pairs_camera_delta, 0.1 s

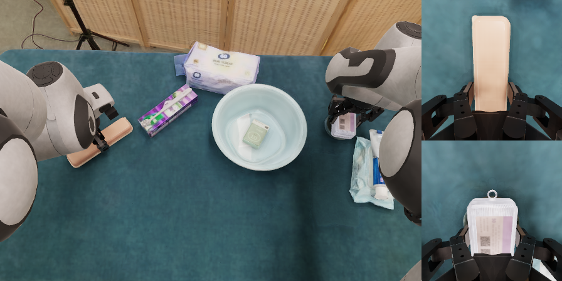R 392 -57 901, -4 50 86, 98 17 -5, 58. L -320 -2 885, -2 38 93, 63 72 -28, 47. Camera 848, 2 -38 -93

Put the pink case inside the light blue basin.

R: position x=+0 y=+1 z=-2 rotation rx=+0.0 ry=+0.0 rz=+0.1 grip=-40 | L: position x=-1 y=+1 z=+0 grip=-40
